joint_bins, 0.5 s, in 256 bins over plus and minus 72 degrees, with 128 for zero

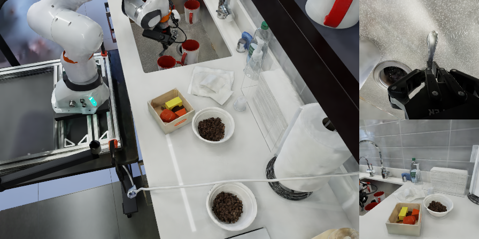R joints 48 50 1 -124 18 182 -23, 374 376 -146, 8 8 -99, -78 63 -2, 10. Camera 181 -791 942, 12 53 -84, 97 -22 0

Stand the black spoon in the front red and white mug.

170 100 83 116 94 86 131 1
